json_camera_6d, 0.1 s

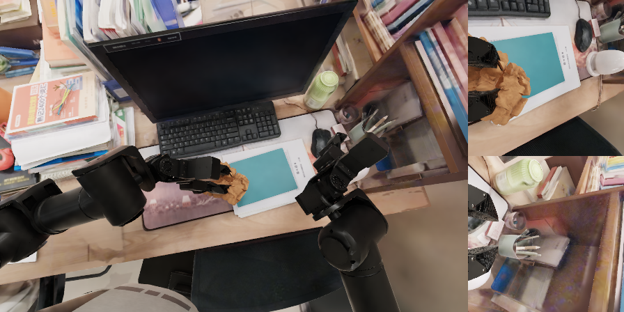R 319 -37 596, 60 -44 66, 70 69 -18, 35. L -12 76 659, 65 20 73, -4 97 -23, 24. Camera 780, 1 -25 -97
{"right": {"position": [0.319, -0.037, 0.596], "rotation": [0.379, -0.574, -0.726, 0.702, 0.690, -0.180], "gripper": 0.035}, "left": {"position": [-0.012, 0.076, 0.659], "rotation": [0.756, -0.119, -0.643, -0.040, 0.973, -0.227], "gripper": 0.024}}

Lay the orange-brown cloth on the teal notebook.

{"right": {"position": [0.318, -0.037, 0.596], "rotation": [0.380, -0.574, -0.726, 0.702, 0.690, -0.178], "gripper": 0.036}, "left": {"position": [0.049, 0.051, 0.667], "rotation": [0.719, -0.214, -0.661, 0.056, 0.966, -0.252], "gripper": 0.000}}
